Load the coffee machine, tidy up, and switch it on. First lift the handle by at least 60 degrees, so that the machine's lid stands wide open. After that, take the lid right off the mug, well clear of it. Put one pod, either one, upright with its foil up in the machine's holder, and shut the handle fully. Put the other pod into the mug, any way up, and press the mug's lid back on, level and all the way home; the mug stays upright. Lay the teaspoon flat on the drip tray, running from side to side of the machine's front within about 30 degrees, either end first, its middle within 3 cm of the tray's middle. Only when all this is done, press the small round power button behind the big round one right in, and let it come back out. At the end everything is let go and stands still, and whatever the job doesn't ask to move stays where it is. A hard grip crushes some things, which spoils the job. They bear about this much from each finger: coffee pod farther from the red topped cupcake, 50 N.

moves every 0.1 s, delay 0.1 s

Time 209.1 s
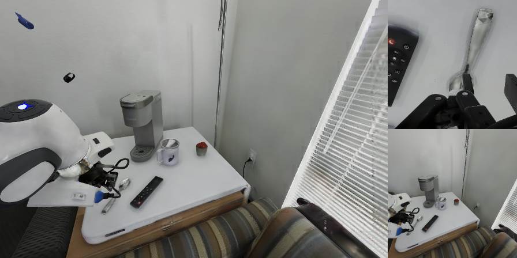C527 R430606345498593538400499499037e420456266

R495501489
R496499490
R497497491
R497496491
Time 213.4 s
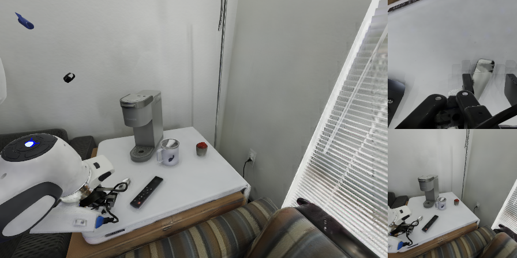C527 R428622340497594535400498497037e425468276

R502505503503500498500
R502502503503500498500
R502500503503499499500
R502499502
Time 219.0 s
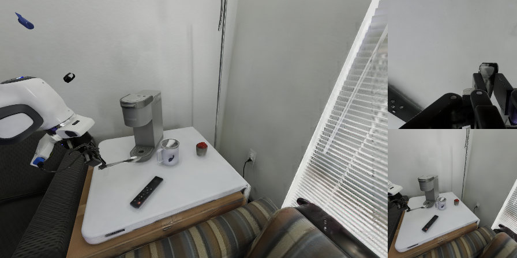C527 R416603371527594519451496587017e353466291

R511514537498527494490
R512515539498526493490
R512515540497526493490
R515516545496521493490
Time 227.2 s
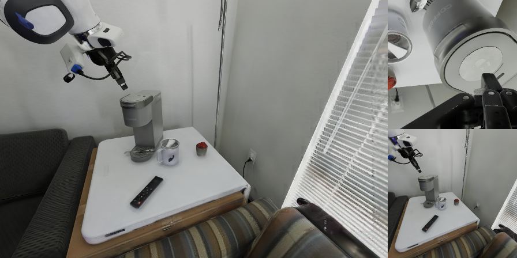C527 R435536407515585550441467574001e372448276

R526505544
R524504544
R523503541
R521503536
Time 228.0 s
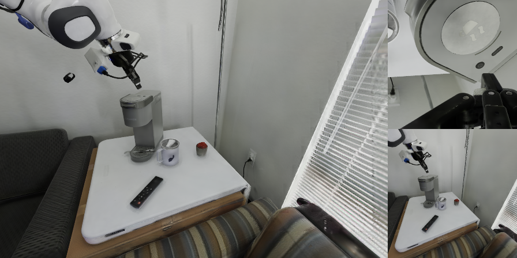C527 R443538421517585549441469574001e375458289

R509505523
R509506522
R509505520
R508504517
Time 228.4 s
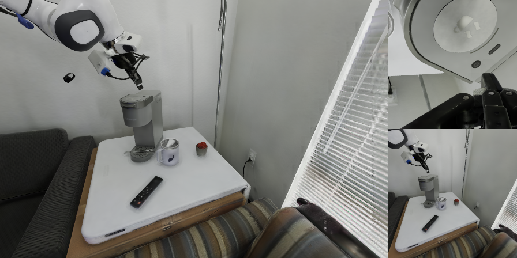C527 R443540424517585549440469574001e376461292

R508502514
R507501513
R507500512
R507500512
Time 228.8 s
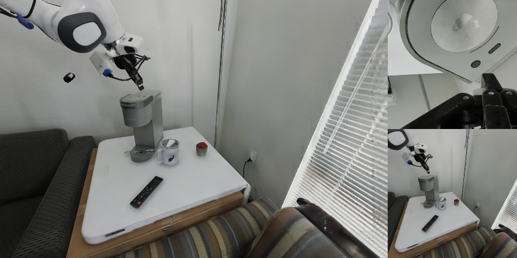C527 R444540425517585549440469574001e376462293

R506500511
R504499509
R501499506
R499498503
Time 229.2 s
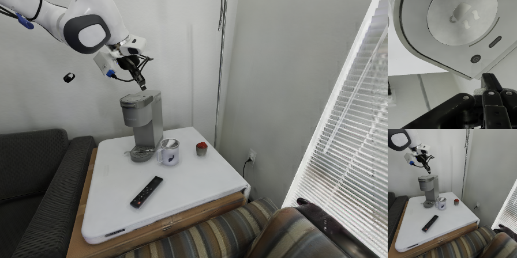C527 R446541427516585550441468574001e377464295

R498498501
R499498499
R500499498
R500499497
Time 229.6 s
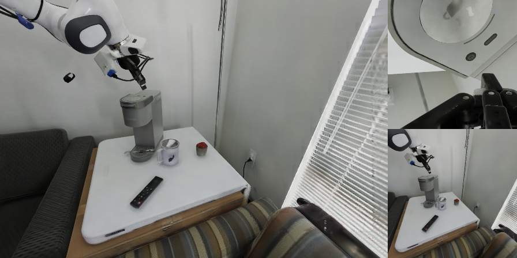C527 R445541428516585550441468574001e377465295

R500500497
R500500497
R500500497
R500500497
R499500497
R499500497
R499506498
R499511499
R498512500
R499513501
R500513503
R502511503
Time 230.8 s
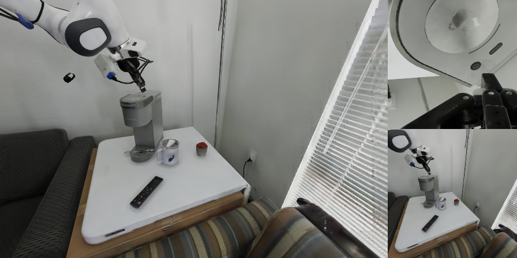C527 R445543427515586549442468574001e377465296

R503510504
R503509504
R504509505502499498500
R504509505502499497500
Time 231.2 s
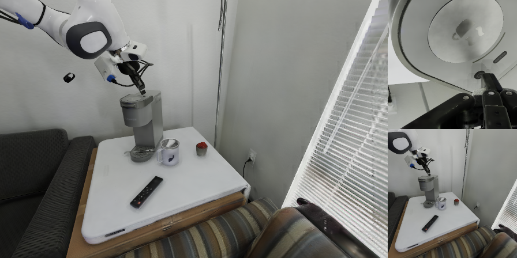C527 R444546427514586549442468575001e378466296

R504509505502499497500
R505509505502500497500
R504507505503500497500
R504506505502500497500
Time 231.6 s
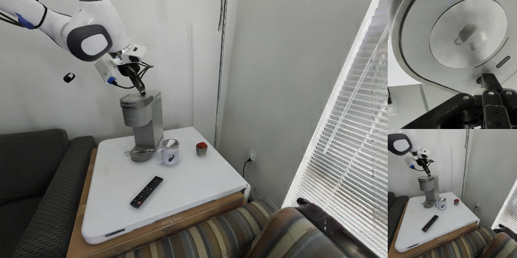C527 R444547427514586549442467575001e378466296

R504506504502499497500
R504506504502499497500
R504506504502499497500
R504506504502499497500
R504506503
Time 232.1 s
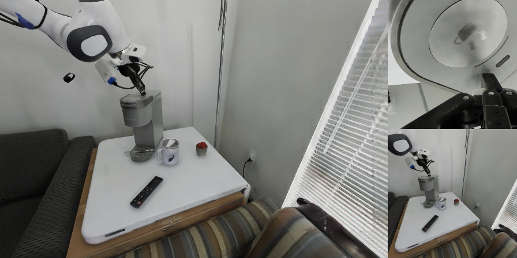C527 R444547428515586550442467574001e378466296

R503506502
R502506500
R501506499
R501506499
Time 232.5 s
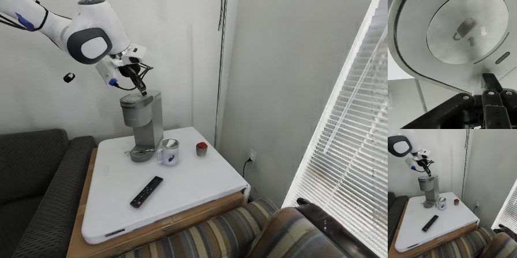C527 R445547429516584551441467573000e378467297

R501506499
R501506499
R501506499
R501506499
R501506499
R501506499
R501496499
R501486499
R499474492499500500514
R497462486499500500512
R492458472499500500540
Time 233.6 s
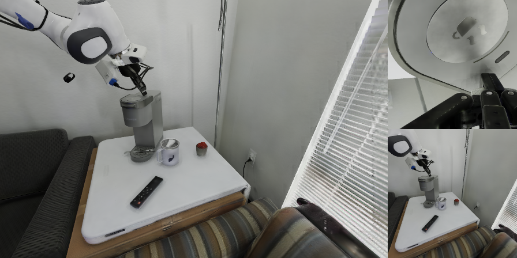C527 R445546429516584552440467573008e378466296

R486457459498501501534
R481462452498501502532
R479468450498501503540
R481473453499502503540
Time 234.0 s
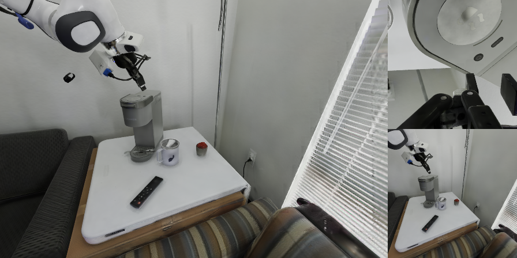C527 R444538422517584551439468573035e376459290

R484477458499502502536
R487480464500502502528
R488483469500502502519
R491485476500502502510
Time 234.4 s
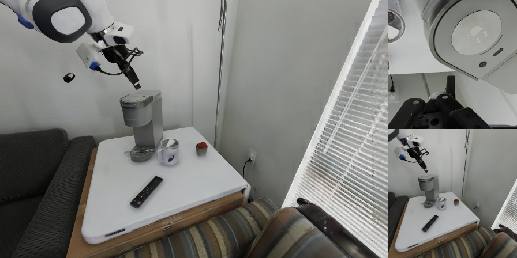C527 R441534414516585551439468573069e375452282

R493485479500502501515
R494485481500502501514
R494485482500502501511
R494484482
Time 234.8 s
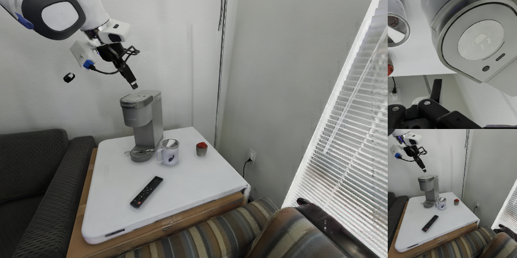C527 R439533410516585550439469573088e375449278

R494484482
R494485484
R495486487
R496488489
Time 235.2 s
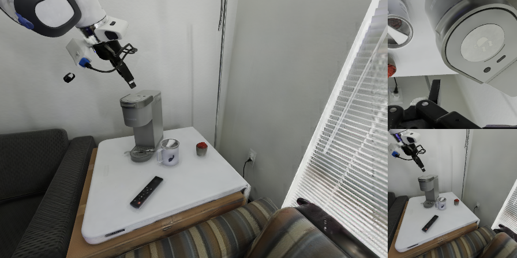C527 R438532407516585550439469573089e375447276

R497489491
R498489492
R498489492
R497489493
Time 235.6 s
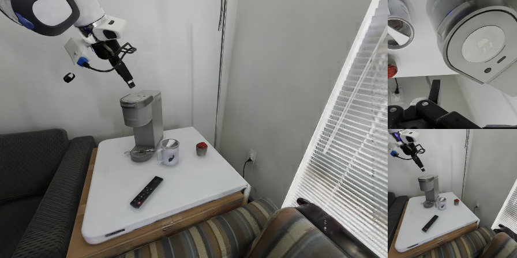C527 R438531406516585550440469573089e375446275

R498492495
R499496497
hold
hold
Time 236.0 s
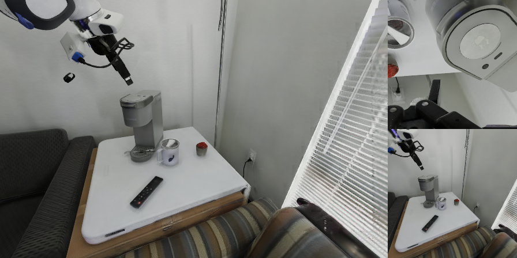C527 R438528405516585551441467574089e375445272

R500502501
R500502502
R500501502
R501501502
R501501502
R501501502
R501501502
R501501502
R501501502
R501500502
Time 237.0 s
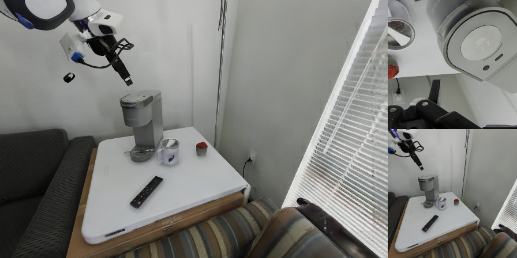C527 R437529404516585550441467574089e375445272

R501500502
R501499502
R501499502
R501499501
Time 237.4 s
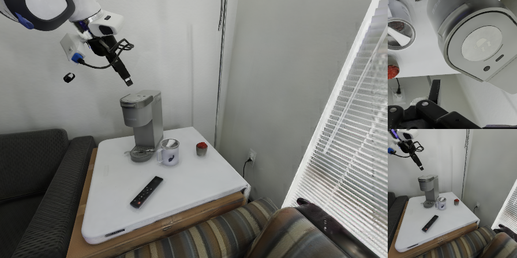C527 R437529405516585550441468574089e375445272

hold
hold
hold
hold
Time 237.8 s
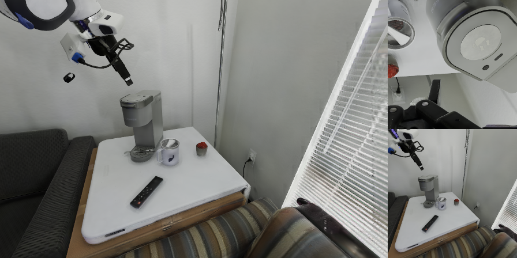C527 R437529405516585550441468574089e375445272

done
